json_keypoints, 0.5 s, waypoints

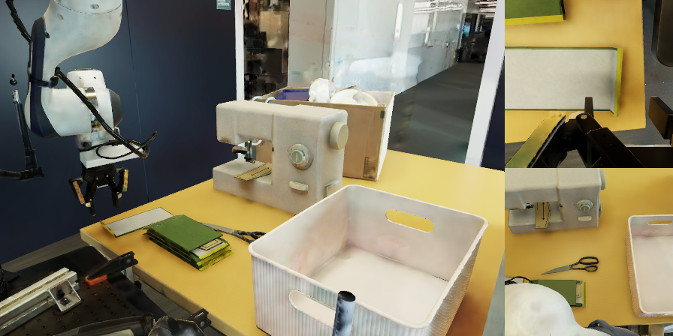R 378 353 68, 0 0 -100, -100 -2 0, 57. Camera 73 -566 493, 63 70 -33, 75 -66 0
{"arm": {"points": [377.9, 353.1, 188.4, 416.6, 353.4, 68.4, 339.5, 352.1, 68.3]}}

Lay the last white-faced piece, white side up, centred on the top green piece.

{"arm": {"points": [375.3, 343.0, 141.4, 400.7, 343.1, 21.4, 349.7, 342.6, 21.5]}}
